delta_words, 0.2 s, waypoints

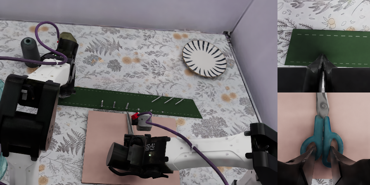R 162 826 308, -1 79 61, 100 -2 4, 29. L -81 837 515, -3 92 40, 100 1 5, 0. Camera 858, 18 82 55, 98 -22 0

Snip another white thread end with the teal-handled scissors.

R left 6 down 3 near 3 tipaway 0 open 39 L down 8 away 2 tipaway 0
